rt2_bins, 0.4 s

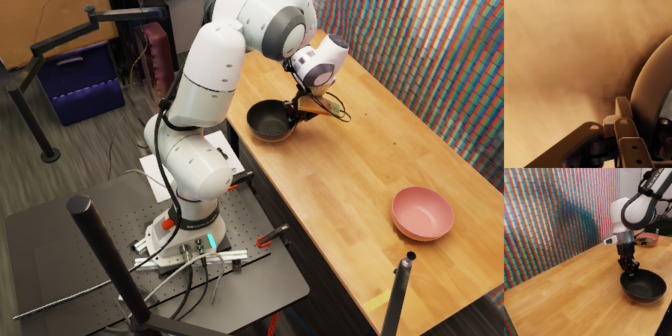R 427 254 32, -29 10 -95, -90 32 30, 6. Camera -118 -618 1079, 25 56 -79, 91 -41 0

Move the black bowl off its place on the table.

0 129 128 127 128 127 129 156
